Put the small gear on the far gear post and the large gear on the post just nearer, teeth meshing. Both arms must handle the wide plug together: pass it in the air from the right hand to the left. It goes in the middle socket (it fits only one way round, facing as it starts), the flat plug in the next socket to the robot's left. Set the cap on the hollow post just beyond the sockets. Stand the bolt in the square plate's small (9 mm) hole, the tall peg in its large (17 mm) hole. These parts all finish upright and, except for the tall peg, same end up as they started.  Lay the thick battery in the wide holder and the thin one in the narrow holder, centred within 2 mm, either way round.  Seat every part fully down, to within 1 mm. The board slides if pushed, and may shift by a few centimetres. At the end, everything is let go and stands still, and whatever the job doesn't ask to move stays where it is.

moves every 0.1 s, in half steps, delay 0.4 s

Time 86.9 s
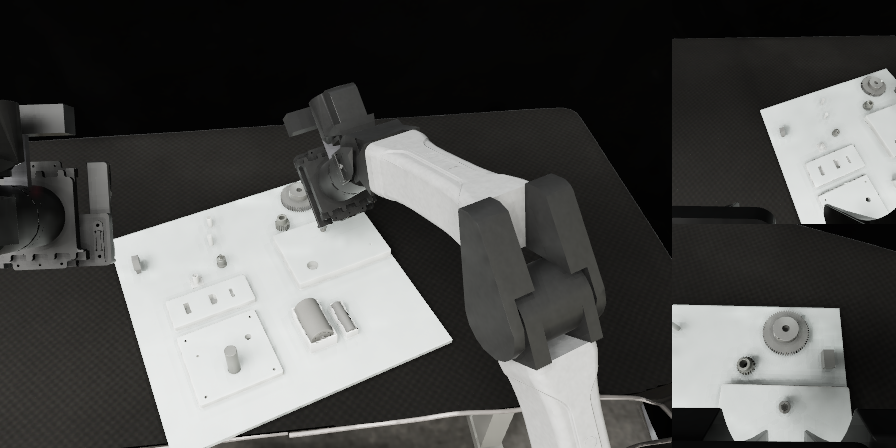C546 R495666409471577557589500545031 L427628361494569573600500508074

R484518523
R487526517500498502500
R489526511
R487520515
R487510515504498504500
R489510509
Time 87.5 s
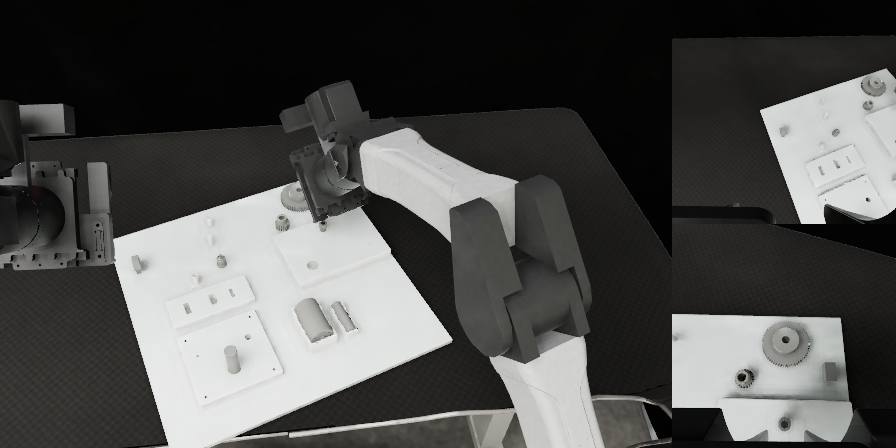C546 R494667412471576558589500545031 L427628361494569573600500508074

R492510505
R492514505502498502500
R492522501
R494524500
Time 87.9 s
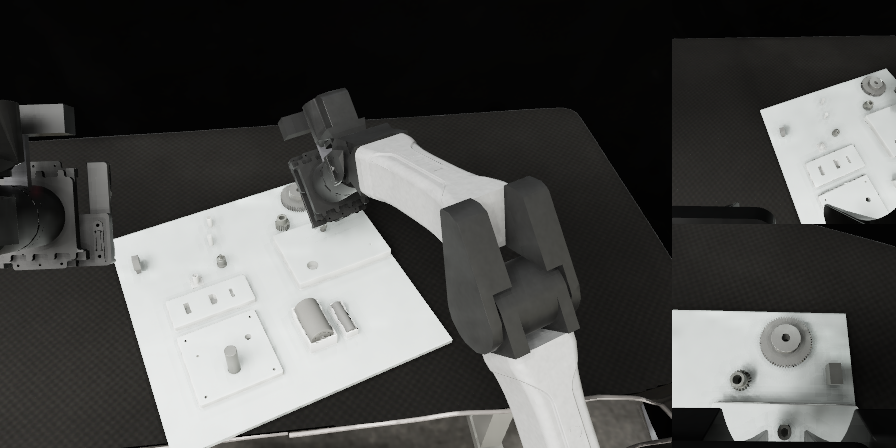C546 R493671413471577557589500545031 L427628361494569573600500508074

R494522500
R494520502
R494520500
R496520500
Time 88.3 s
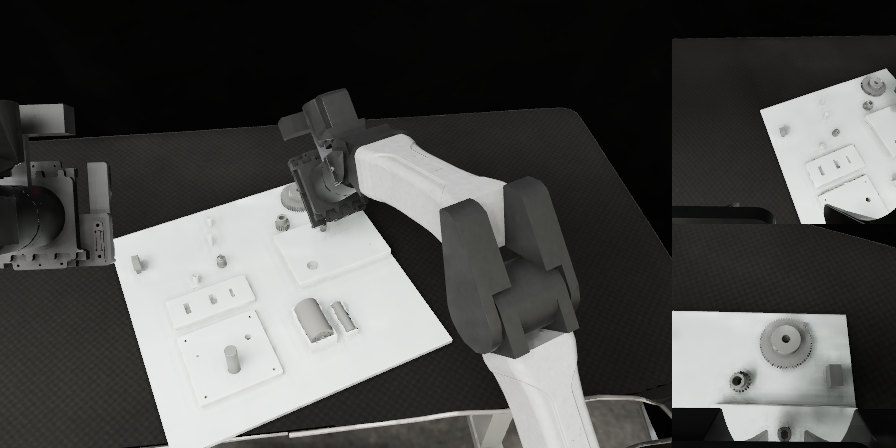C546 R493671413471577557589500545031 L427628361494569573600500508074

R496520500
R496514500
R496506500
hold
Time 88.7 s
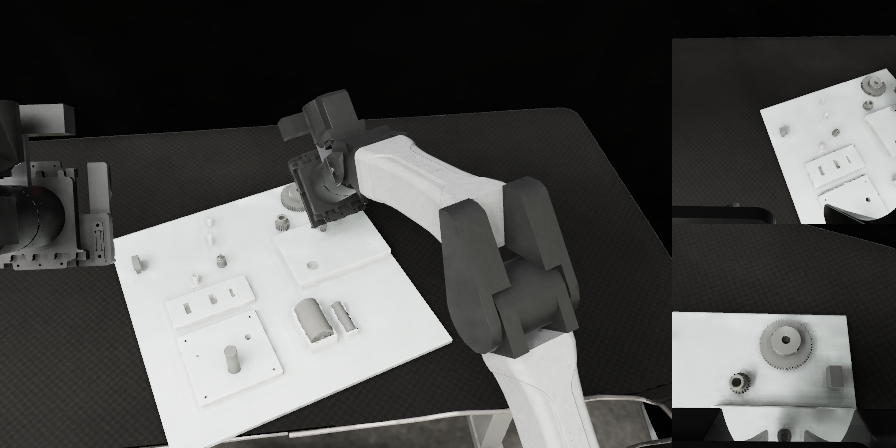C546 R493672414471577557589500545031 L427628361494569573600500508074

R498496500
R498496500
R500496498
R500496498
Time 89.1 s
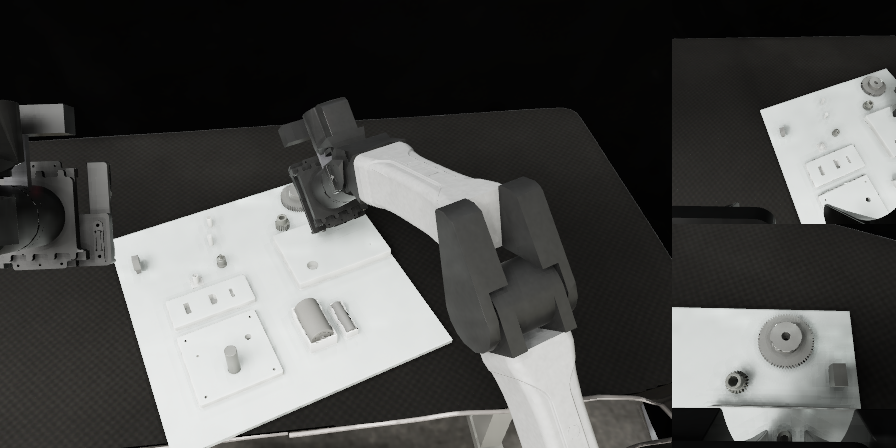C546 R493674414471577557589500545031 L427628361494569573600500508074

hold
hold
R500496500
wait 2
R500498500500500500469
R500500500500500500469
R500500500500500500482
R500500500500500500491
R500500500500500500491
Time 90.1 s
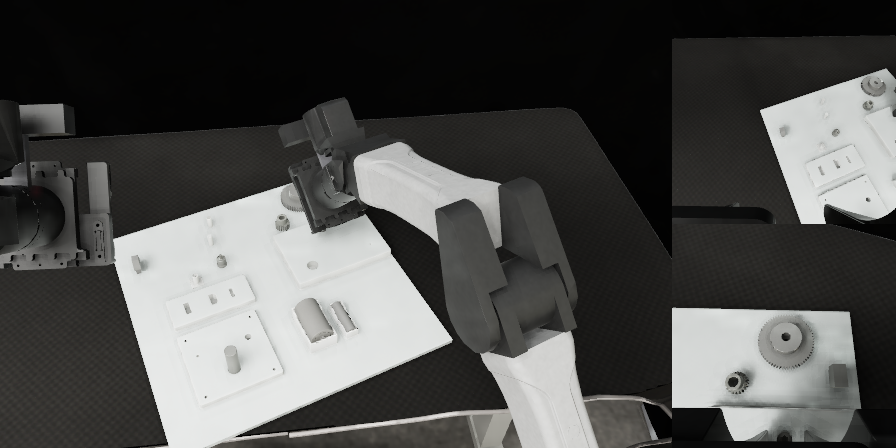C546 R493674414471577557589500545025 L427628361494569573600500508074

R502500500500500500491
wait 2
R498480502504500502491
R498460502506500502491
R498432506512500507491
R497402510517500509491
R490386493519496510491
R482374479519492508491
R473396454514488505491
R461428435508484503491
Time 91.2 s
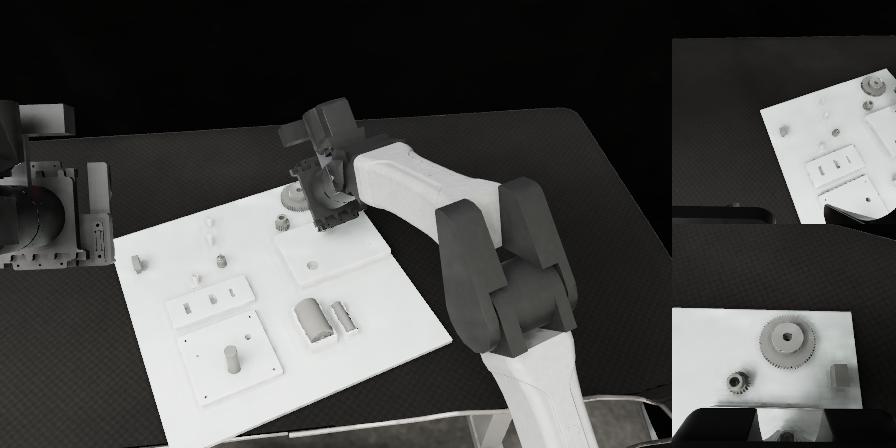C546 R492674414470576557589501545010 L427628361494568573600500508074

R454464416500480498491
R453482412496478496491
R458482417496480496491
R462472417498480496491
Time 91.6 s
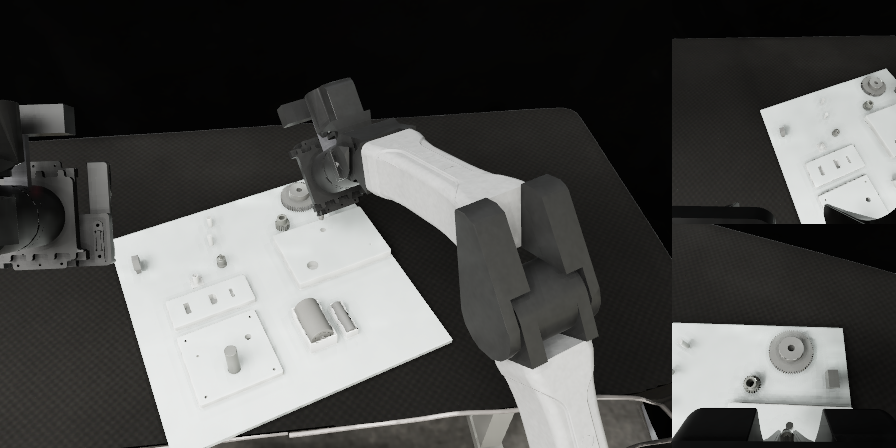C546 R491662410467572561588501547010 L427628361494568573600500508074

R476460444502486498491
R476458442502484498491
R475462434500484498491
R474472418496480496491
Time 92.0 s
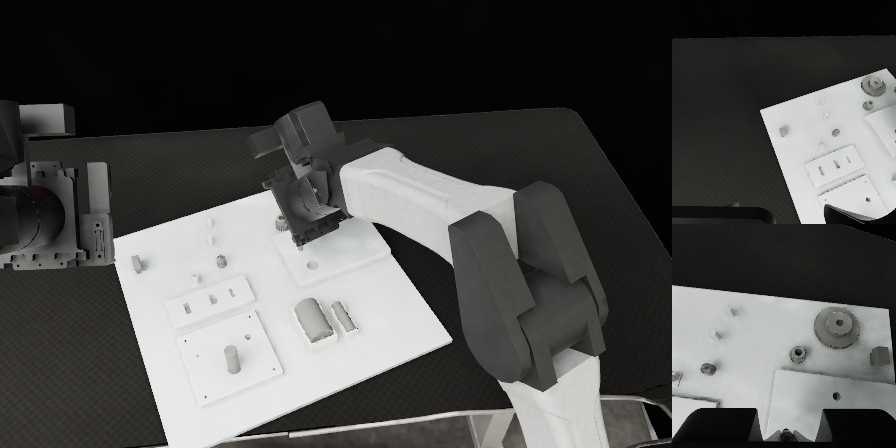C546 R484665397464576553583501555010 L427628361494568573600500508074

R463476407494478494491
R459476403494476494491
R465476409494478496491
R470478423498482498491
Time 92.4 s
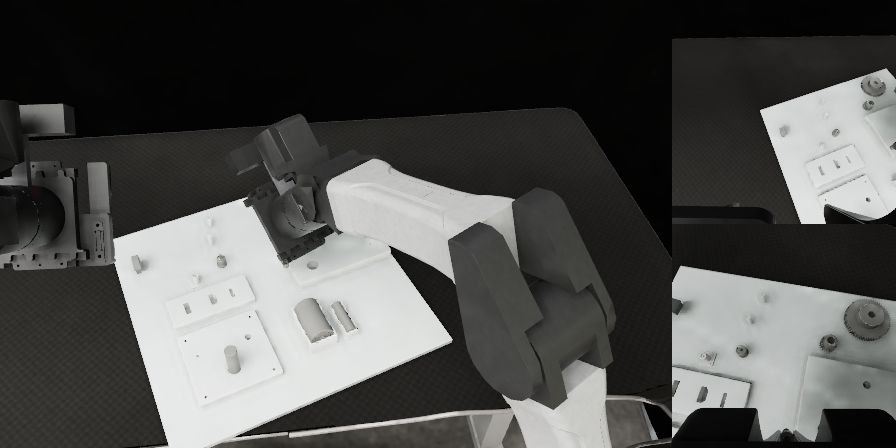C546 R479665388461577550579501561010 L427628361494568573600500508074

R473476440502486500491
R481474458502490502491
R486482475504494504491
R491484487506498506491
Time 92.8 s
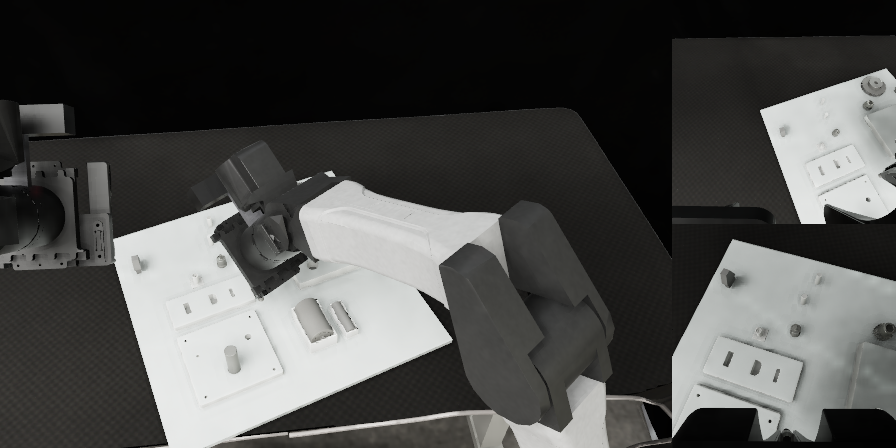C546 R471666374458580543572501569010 L427628361494568573600500508074

R494486494506498506491
R490482495506498506491
R486476497508498507491
R486478497506498506491
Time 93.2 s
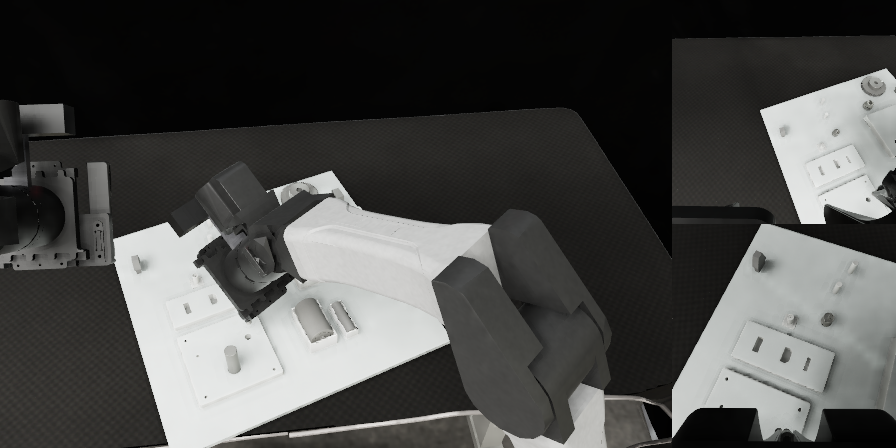C546 R468668367458582539568501573010 L427628361494568573600500508074

R490484493506498506491
R492488493504500504491
R494488494
R490480497504500506491
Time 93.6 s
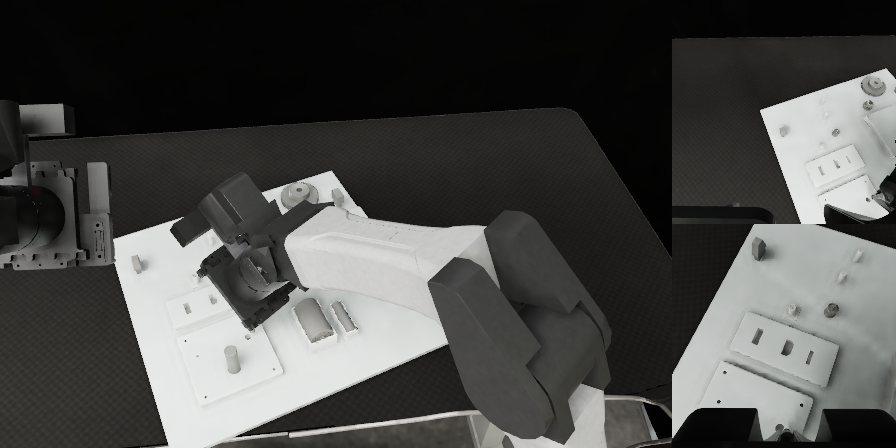C546 R469671366458583538568501573010 L427628361494568573600500508074

R490478499504500506491
R490478497504500506491
R492478499504500504491
R492478499504500504491
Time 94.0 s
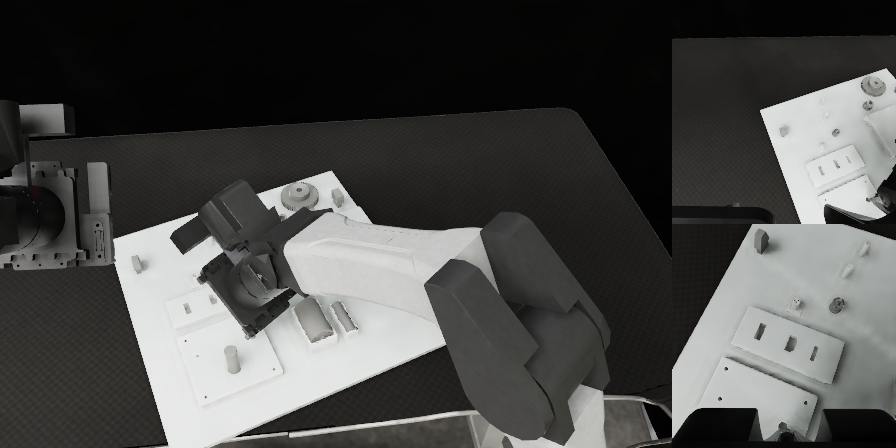C546 R469672365458583537568501574010 L427628361494568573600500508074

R492478499504500504491
R494480500504500504491
R496480502
R498484502
R498492502
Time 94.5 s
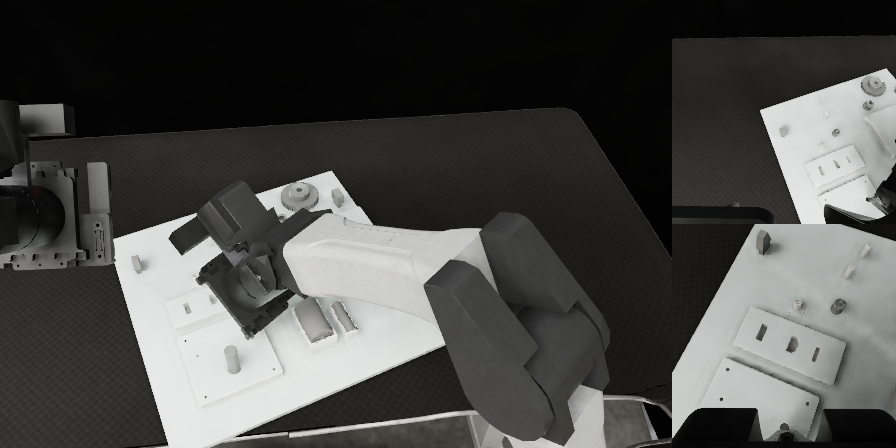C546 R468672365458583537567501574010 L427628361494568573600500508074

hold
R500504500
R500504500
R500504500
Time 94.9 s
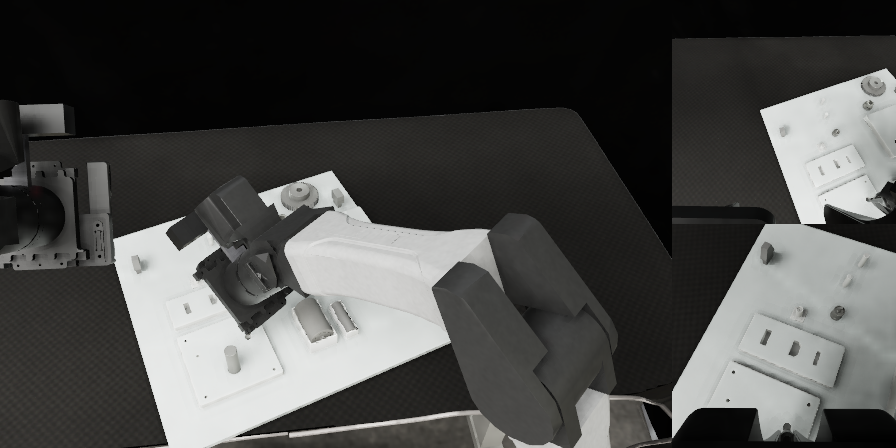C546 R468669365456581539567501574010 L427628361494568573600500508074

R502504500
R502504500
R502504500
R502504500
R502504500
R502504500
R502508502
R500514502
R502518502500498498491
R502522502
R502526500
R502526500
R502526500
R502526500
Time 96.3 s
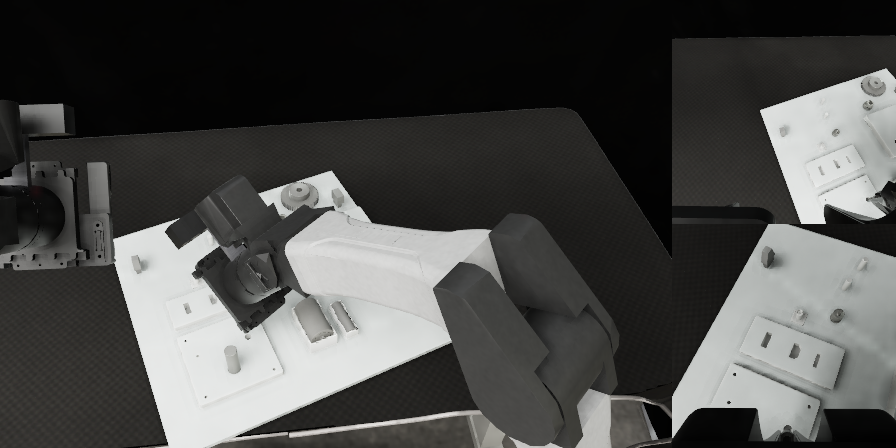C546 R467669365456581539567501574010 L427628361494568573600500508074

R502526500
R502524500
R504524500
R504524500
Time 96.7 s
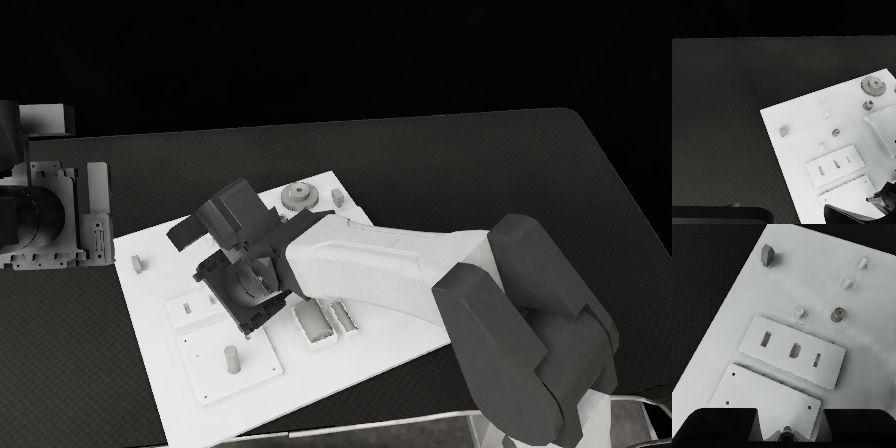C546 R467670365455580539567501574010 L427628361494568573600500508074

R504524498
R504524498
R504522498
R504518500
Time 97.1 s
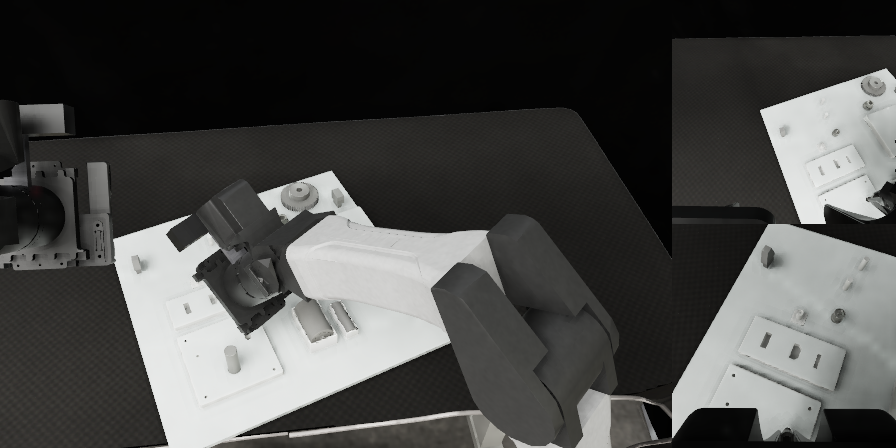C546 R467670365455580540567501574010 L427628361494568573600500508074

R502510500
R500508502
R500510502
R498510504
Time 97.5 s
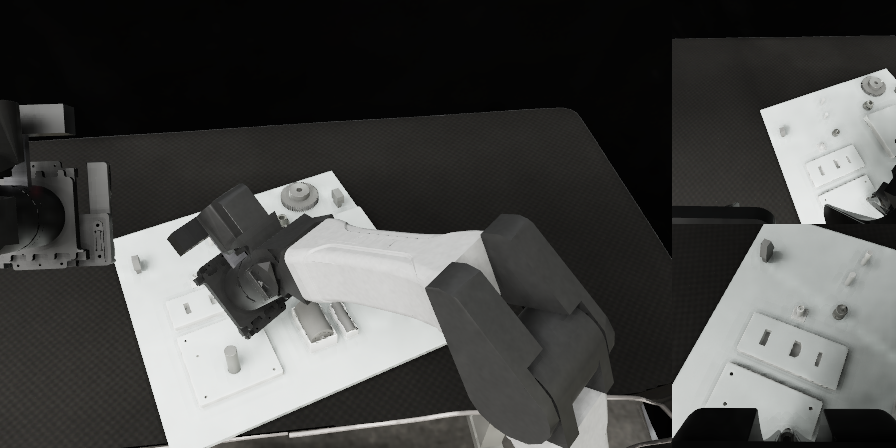C546 R467672365456581539567501574010 L427628361494568573600500508074

R498510504
R496510504
R498510504
R498508504
R498508504
R498508504
R498506504
R498506502
R498506502
R498502504
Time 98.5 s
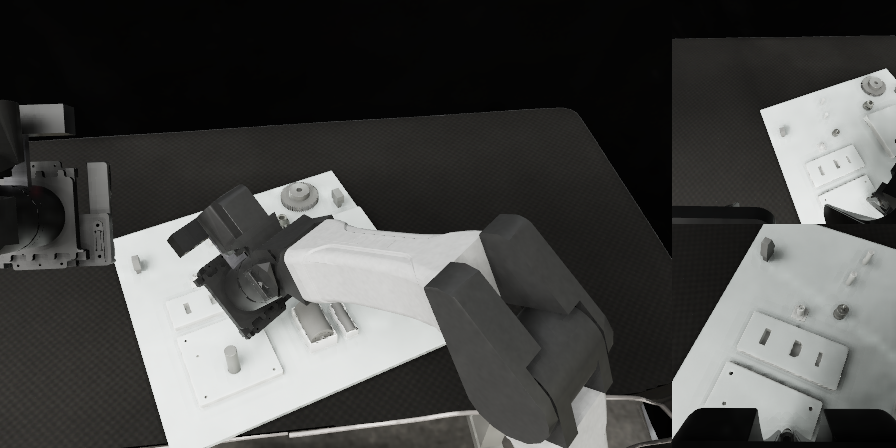C546 R467672365456581539567500574010 L427628361494568573600500508074

R498488502
R498488502
R496488502
R498490502
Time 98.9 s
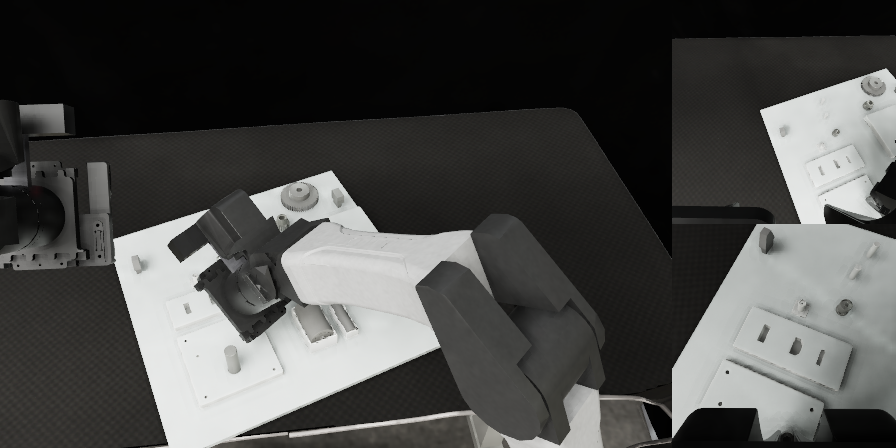C546 R468675365457582538567500575010 L427628361494568573600500508074

R498490502
R498490502
R496490502
R498490502
R498490502
R498488502502500502520
R496486502502498502520
R498486502502500502519
R500492500
R504484496502500502500
R504470496504500504500
